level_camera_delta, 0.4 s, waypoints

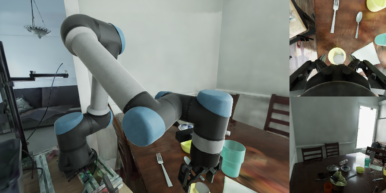R 155 359 307, -4 99 10, 94 1 35, 85. Camera 475, -1 21 98, 100 4 0

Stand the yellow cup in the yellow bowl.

R501541493488500496501
